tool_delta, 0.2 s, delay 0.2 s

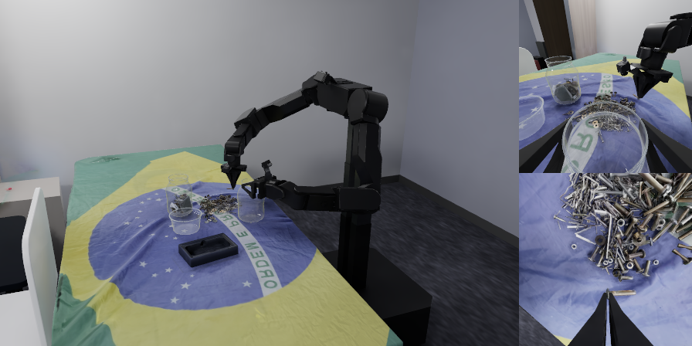R -114 739 1863, -3 99 -14, -96 1 28, 2. L -35 646 1648, -76 8 64, 64 -1 77, 73. Camera 796, 0 34 94, 100 0 0

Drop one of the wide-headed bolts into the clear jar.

R542479398498522500498 L500500500500500500493
